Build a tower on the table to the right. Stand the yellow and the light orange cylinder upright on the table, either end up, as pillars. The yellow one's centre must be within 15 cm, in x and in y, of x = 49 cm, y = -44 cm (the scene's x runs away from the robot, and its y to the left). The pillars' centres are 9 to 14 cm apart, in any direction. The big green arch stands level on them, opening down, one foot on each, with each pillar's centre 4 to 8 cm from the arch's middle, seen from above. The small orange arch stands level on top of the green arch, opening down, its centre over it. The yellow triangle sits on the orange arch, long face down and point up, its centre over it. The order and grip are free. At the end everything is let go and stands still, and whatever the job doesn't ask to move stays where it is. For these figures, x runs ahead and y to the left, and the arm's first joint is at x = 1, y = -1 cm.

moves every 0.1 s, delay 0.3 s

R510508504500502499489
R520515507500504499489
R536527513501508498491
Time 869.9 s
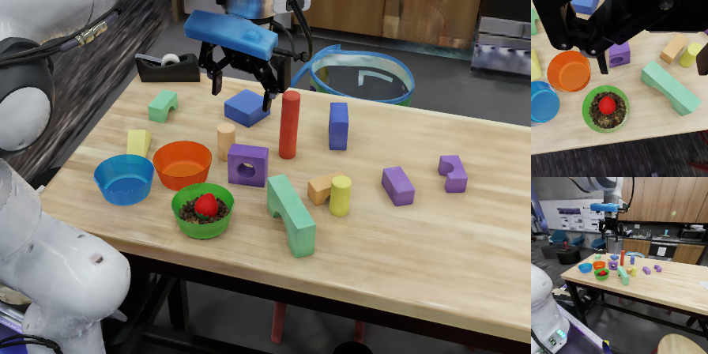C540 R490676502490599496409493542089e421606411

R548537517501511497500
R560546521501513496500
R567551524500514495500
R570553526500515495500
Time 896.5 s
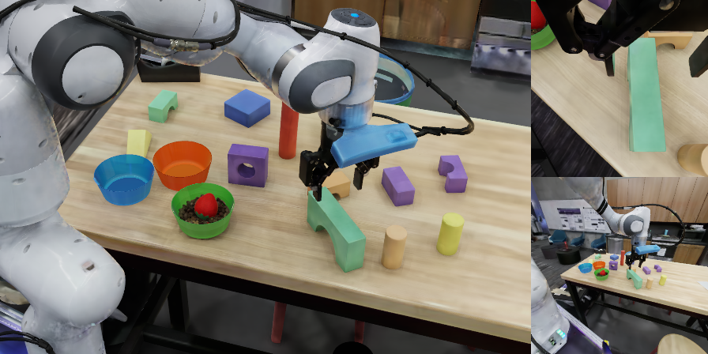C540 R532720496499600500408500460078e441606435

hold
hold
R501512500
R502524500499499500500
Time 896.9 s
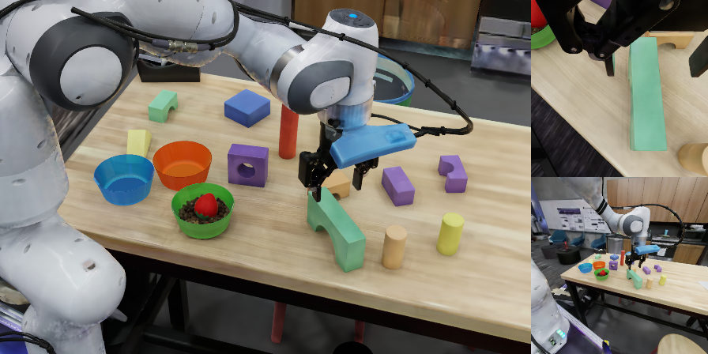C540 R532720496500600500409500459078e441606435

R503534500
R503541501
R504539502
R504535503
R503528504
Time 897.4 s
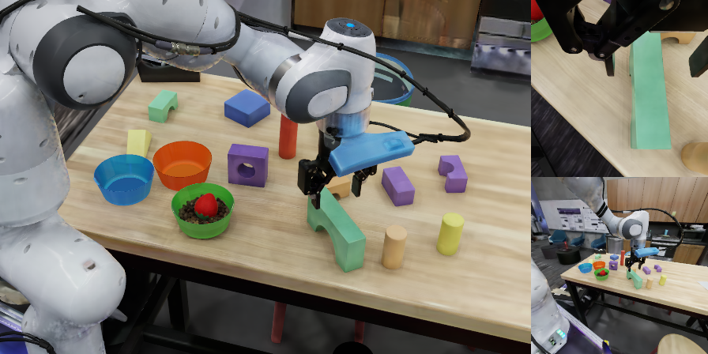C540 R531725496500600500409500458078e442607436

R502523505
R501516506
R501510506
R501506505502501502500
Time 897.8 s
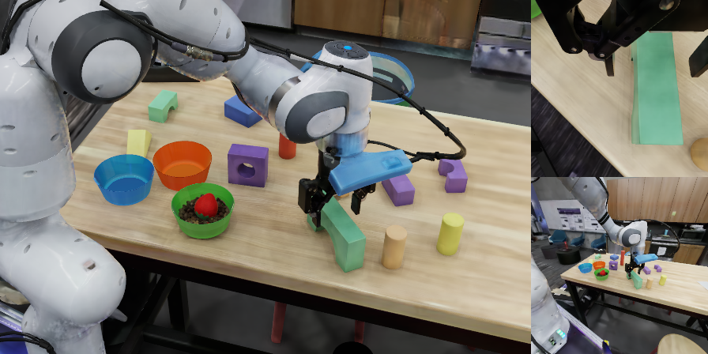C540 R532734495501600498409500457078e445608440

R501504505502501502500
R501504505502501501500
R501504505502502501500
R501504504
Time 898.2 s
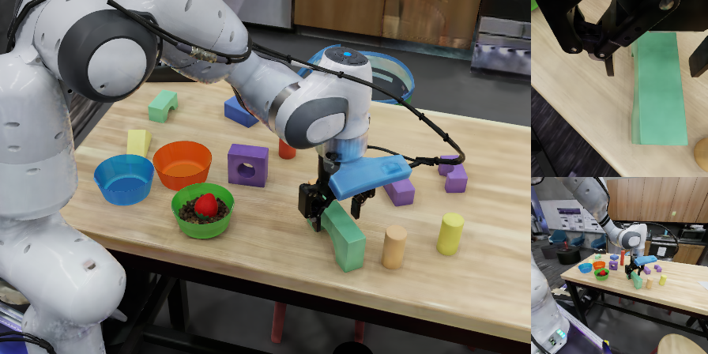C540 R532736495501600498410500457078e446609442

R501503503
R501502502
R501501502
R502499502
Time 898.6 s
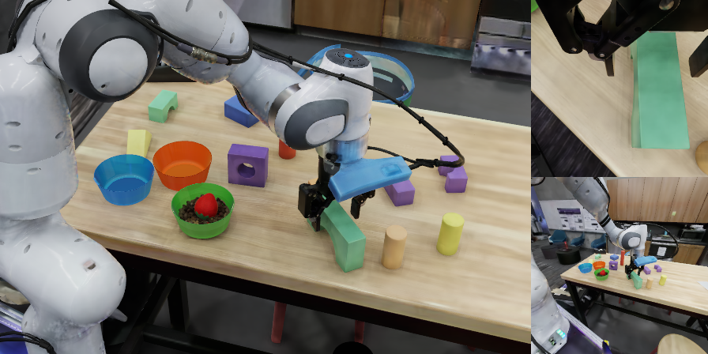C540 R532737496500600500409500458078e446609442

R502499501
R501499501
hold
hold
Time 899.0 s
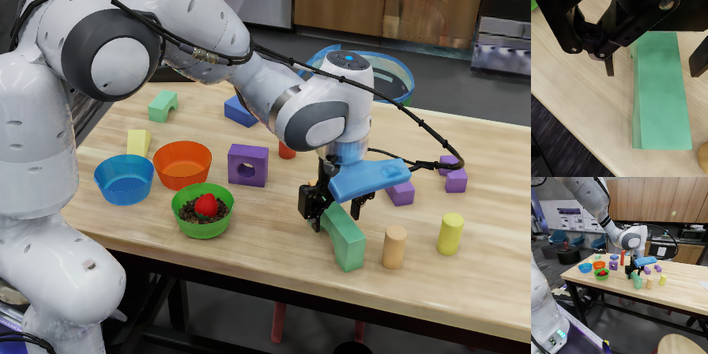C540 R532737496500600500409500459078e447609442

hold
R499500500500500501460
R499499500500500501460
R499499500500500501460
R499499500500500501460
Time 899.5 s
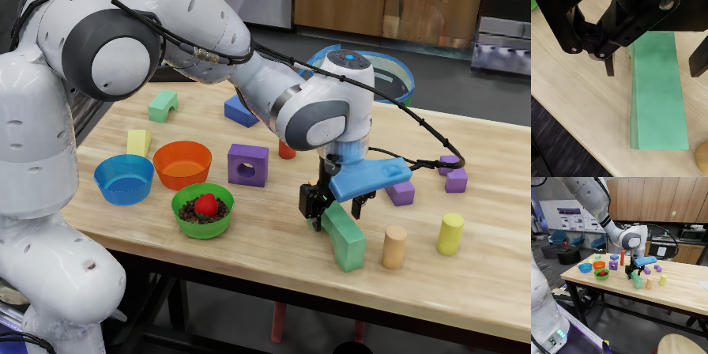C540 R532737496500600500409500459077e447609442

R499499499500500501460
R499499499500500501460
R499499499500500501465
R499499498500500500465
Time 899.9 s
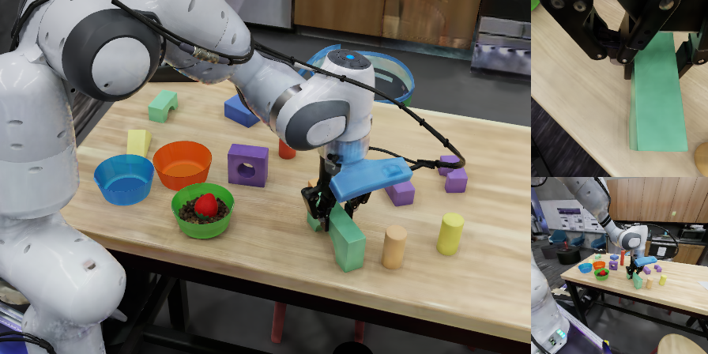C540 R533737497500600500409500459040e447609443

R499487498500500500465
R500474498
R502454498
R504437496
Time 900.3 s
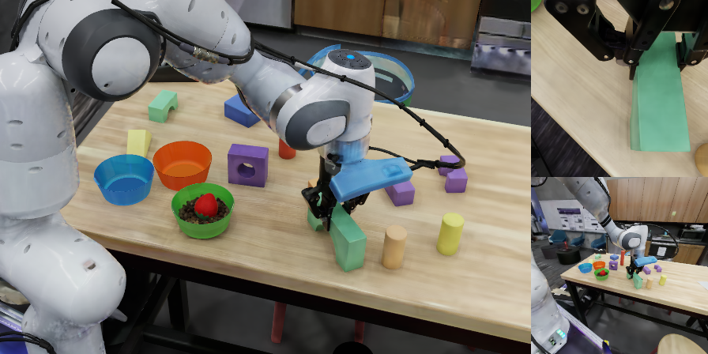C540 R532737497500600500409500459035e447609442

R511434493499508499490
R518437488499516498490
R523453486498527498490
R525467485497535498490
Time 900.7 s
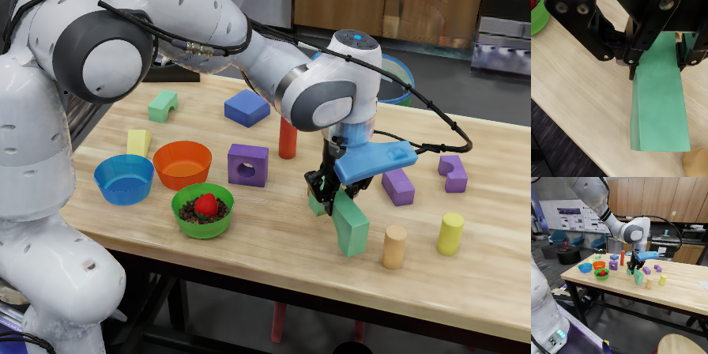C540 R533726498498600501409499459035e445608440

R527479486496540499490
R529485487496542499490
R533489488496543499490
R535492488496544499490
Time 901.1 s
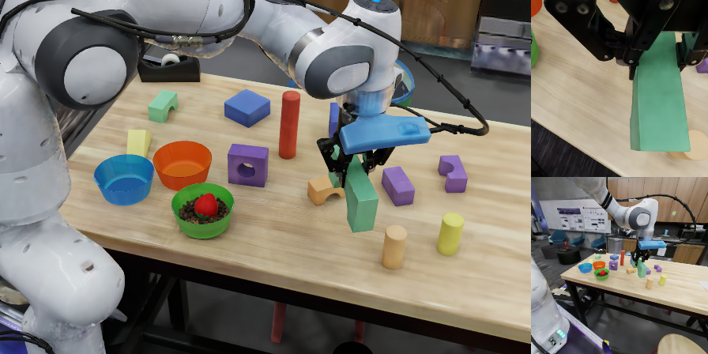C540 R539711496499600503402499483035e443607436

R536495489496545500490
R536496490497545500490
R536498491498545500490
R536499492498545500490
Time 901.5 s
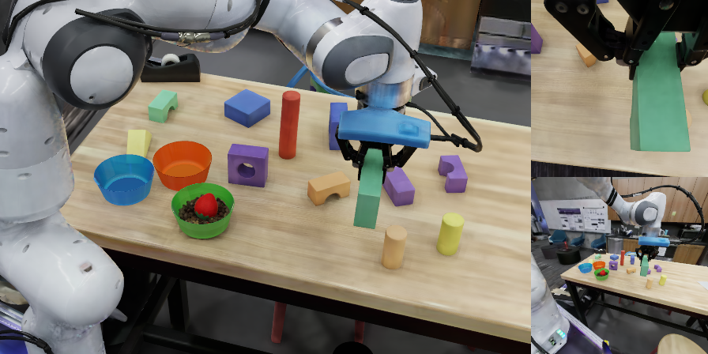C540 R547707494500600502403499524035e445608438

R536501492498545500490
R536502493498545500490
R536506493498545500490
R535509493498545500490
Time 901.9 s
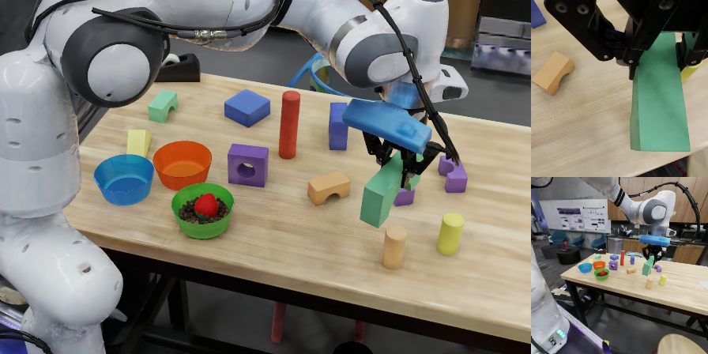C540 R556706491500600501422499563035e450610442

R530514493498534500490
R525518494498523500490
R517519495498513500490
R512519497499508500490
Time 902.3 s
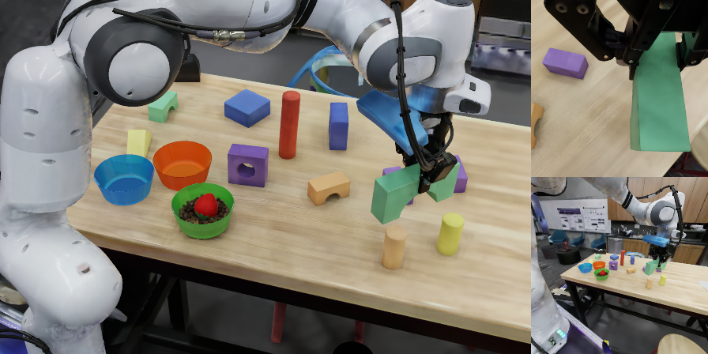C540 R565708490500600501455499589035e456613446

R509512498499505499490
R507506498499504498490
R507501498499504498490
R507499498500504497490
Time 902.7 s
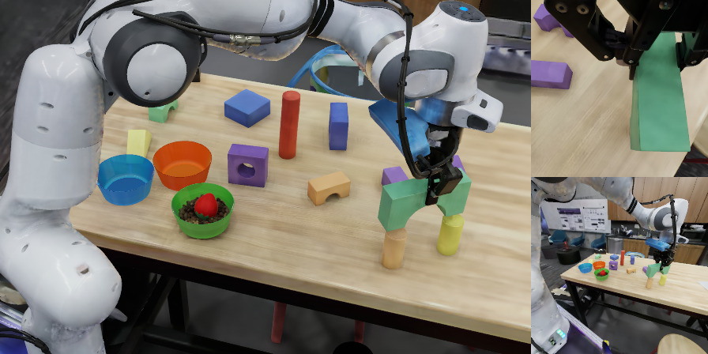C540 R569714489498600500466499594035e460616449

R507499498500504497490
R506500498500503498490
R505500498500503498490
R503501498
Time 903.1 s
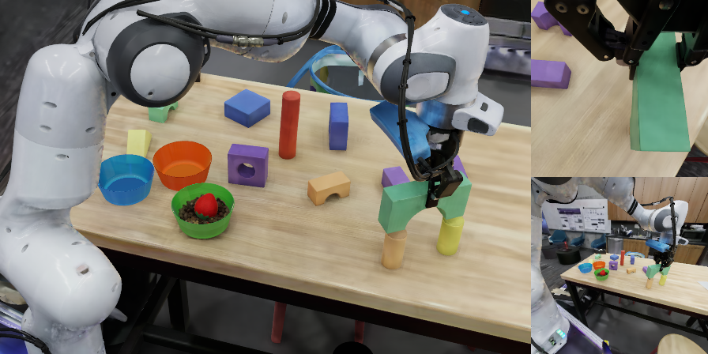C540 R569714489498600500467499594035e461617450

R502501499
hold
hold
hold
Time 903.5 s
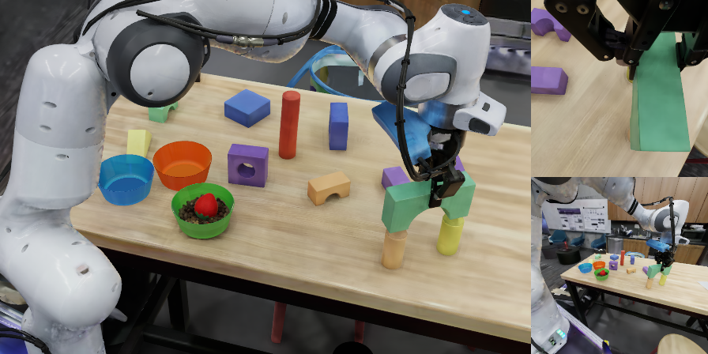C540 R571714489500600500470500595035e461617450

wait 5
R499503500
R499506500
R500508500
R500507501
R500508501
R500508502
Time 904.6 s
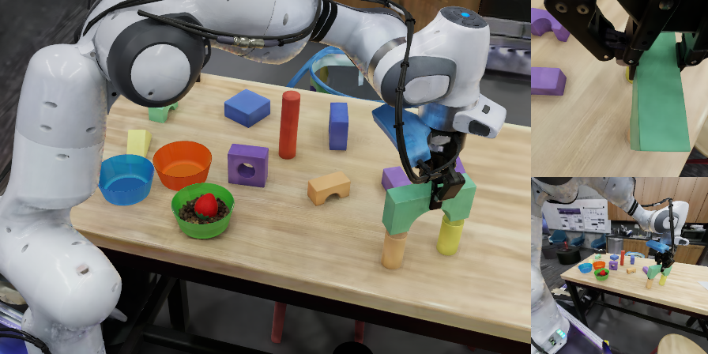C540 R571715488500600500470500596035e461617450

R500507502
R499504503
R499502503
R499501503
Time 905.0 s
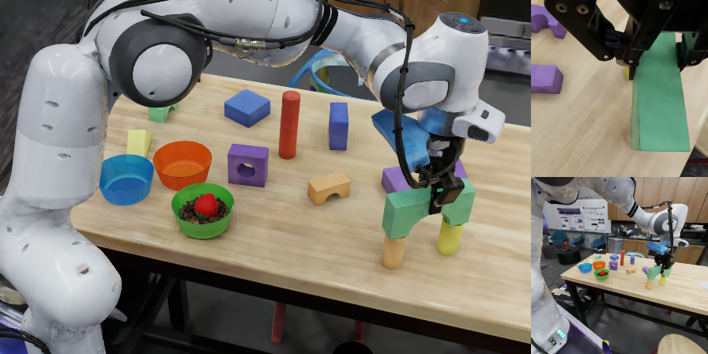C540 R571718488500600500471500596035e462618451

R499500503
R499500503
R499500502
R500500502
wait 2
R500500501500499500540
R500500501500499500540
R500500501500499500540
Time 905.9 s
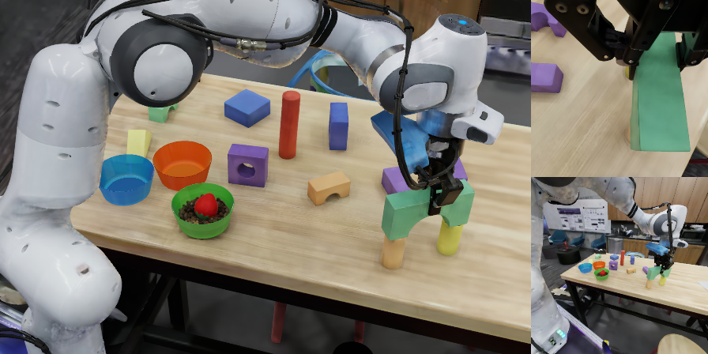C540 R571718488500600500470500596035e462618451

R500500500500499500535
R500487499500499500525
R500474499500500500516
R493458507500500500507
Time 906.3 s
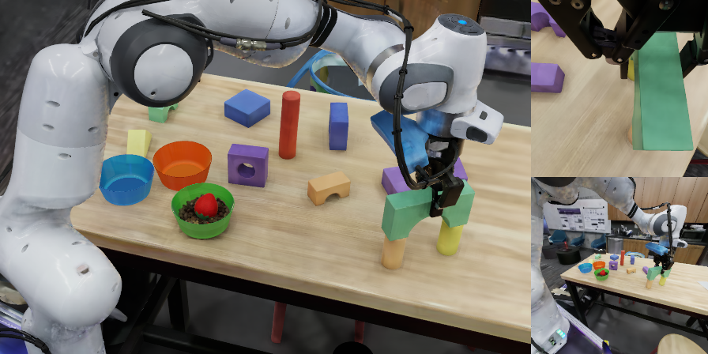C540 R571718489500600500470500595057e462618451

R483446514
R463453531499499502500
R448464544497498502500
R438483552496497501500
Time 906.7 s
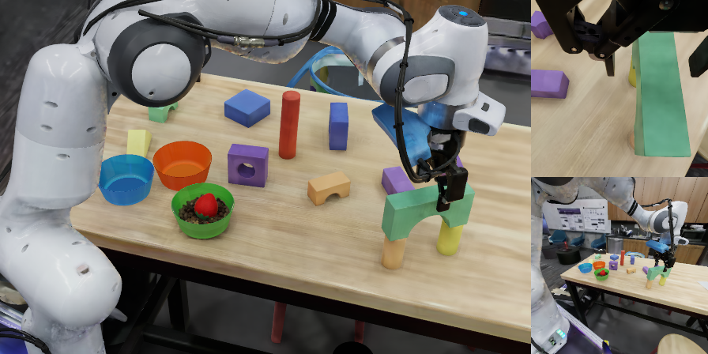C540 R571713491501600501469499595078e460617450

R433497553495497501500
R432510550495498501500
R435517547496498500500
R445526540497498499500
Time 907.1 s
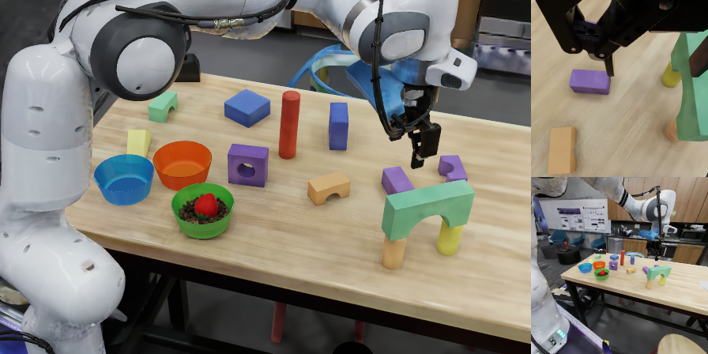C540 R559703507500600503465497594078e454614449

R453533534497498498500
R468537520497500498500
R480538510497501498500
R492535501497502497500
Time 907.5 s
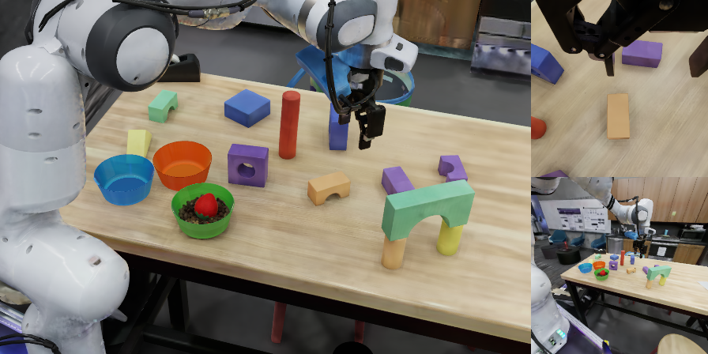C540 R539709525498600502460497592078e449613451

R498532498497502498500
R501521496498502498500
R502511497498502498500
R502503497498502498500
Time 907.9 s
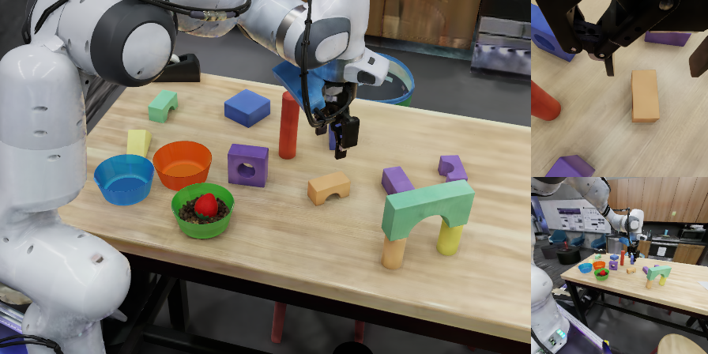C540 R531721531498600502459498591078e448613454

R501499497
R501498497
R501498497
R501498497
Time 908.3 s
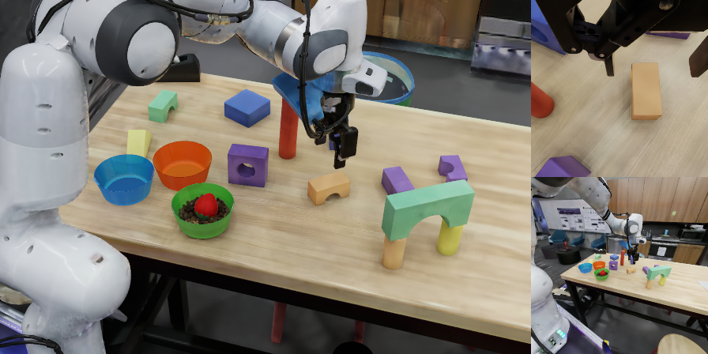C540 R531725531499600501459499591078e449614455

R501498498
R500498498
R500498499
hold
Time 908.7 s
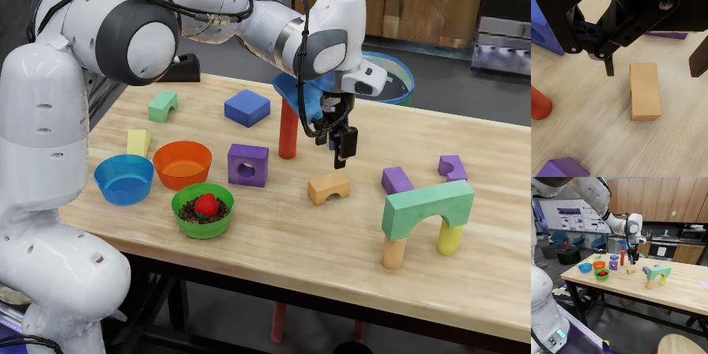C540 R531725530500600500461500592078e449614455

hold
hold
hold
hold
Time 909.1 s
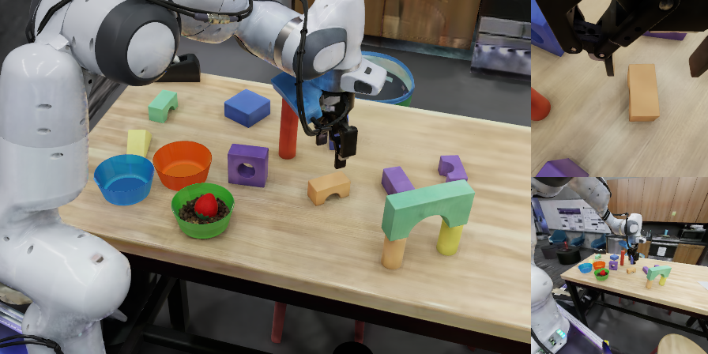C540 R531725530501600499461501592078e449614455

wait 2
R500514499500499501500
R501527499500497501500
R503539500
R505548502501497500500
R505547504
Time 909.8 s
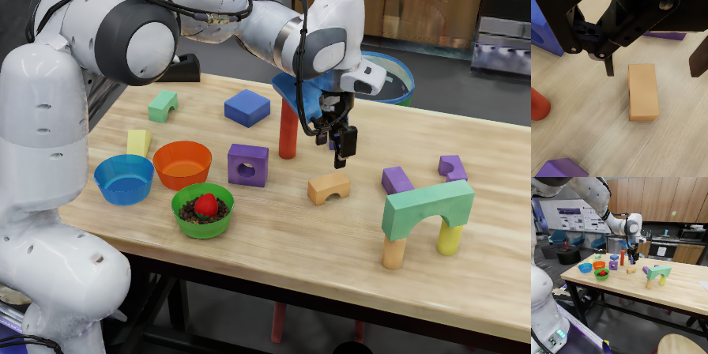C540 R531725530500600499461501592078e449614455

R505542504
R505533505
R505526505503499502500
R505517505503499502500
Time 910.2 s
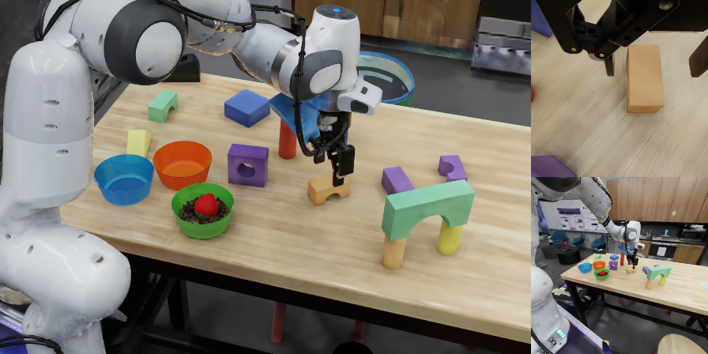C540 R531736529501600498459503591078e451616459

R504511504503499502500
R504507504503499501500
R504505505503499501500
R504505504503500502500
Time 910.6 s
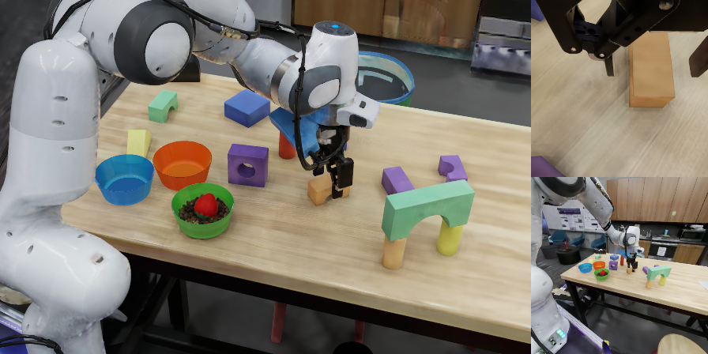C540 R531743529501600497459503591078e453618462

R504506504503500502500
R504505503
R504504503
R503503503
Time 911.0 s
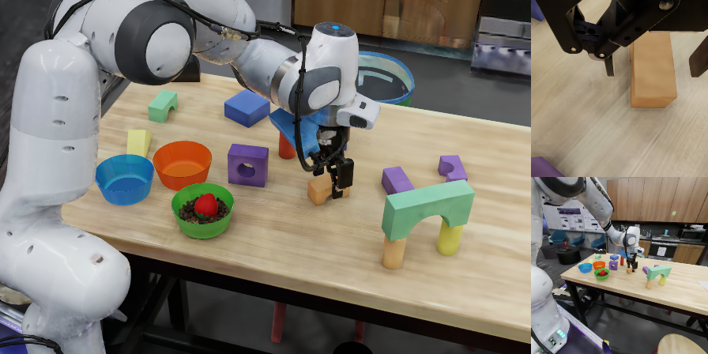C540 R531743529501600498459502591078e453619462

R502501503
R501499503
R501499502
hold
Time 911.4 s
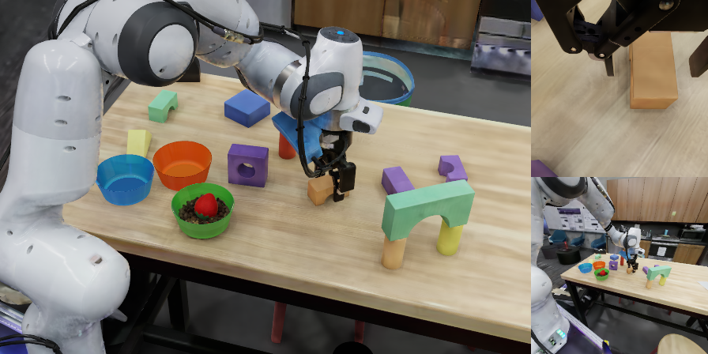C540 R532745529500600500459500591078e454619462

hold
hold
hold
hold
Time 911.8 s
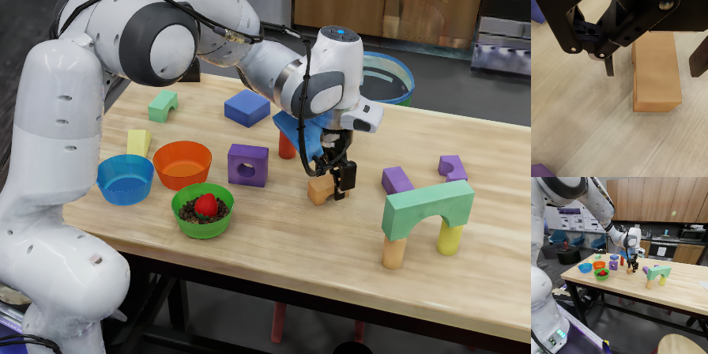C540 R532745530500600500458500591078e454620463

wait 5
R499499499499500500460
R499499499499500500460
R499499499499500500460
R499499499499500500460
R499499499499500500460
R500499499500500500460
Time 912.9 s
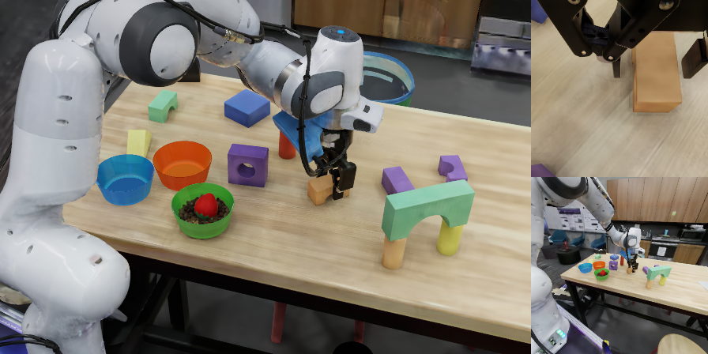C540 R532745530500600500458500591061e454620463

R500499499500500500464
R500499499500500500464
R500486499500500500464
R500474499
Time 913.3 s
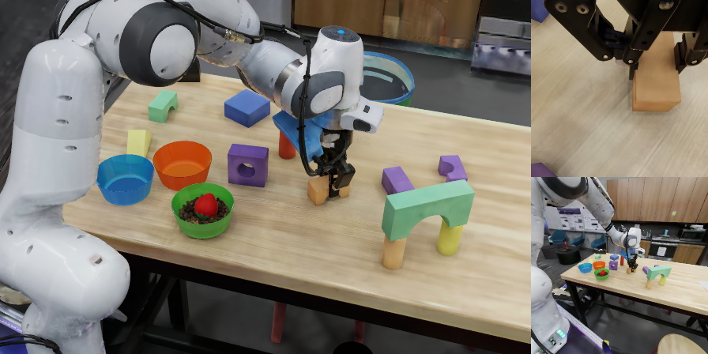C540 R532745530500600500458500591036e454620463

R500455499
R500440498
R506427489
R511420481
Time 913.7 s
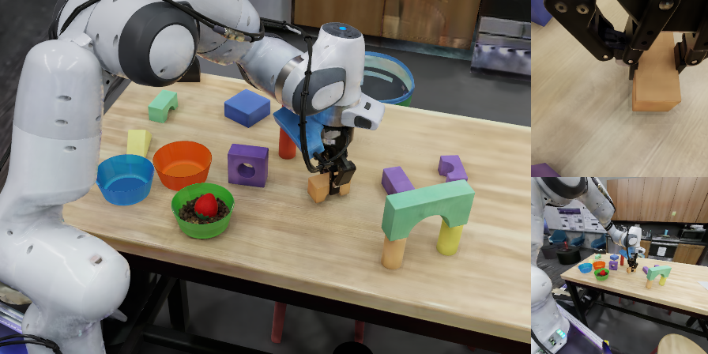C540 R532742531499600500458500591036e454619462

R523425467499503498490
R533434457499504498490
R542448447499505499490
R548460442499504499490
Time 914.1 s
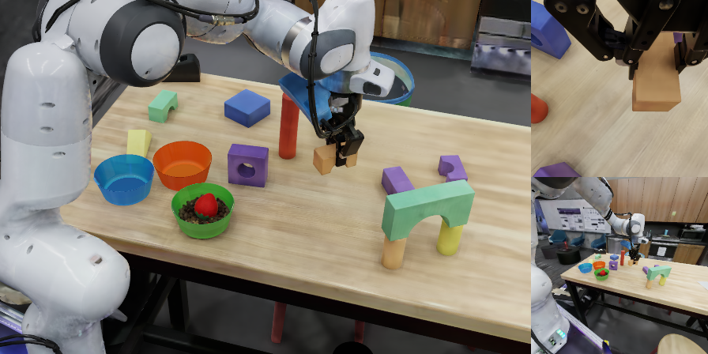C540 R535722529499600501459499591036e451615455

R552469440499503499490
R554474440499503499490
R550479446499502499490
R548485452499502500490
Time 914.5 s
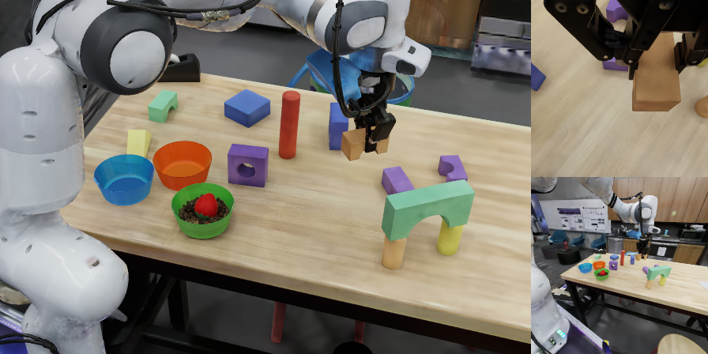C540 R547704514499600501465499594036e450612448

R541494463
R536502472500501500490
R528511483
R522516489
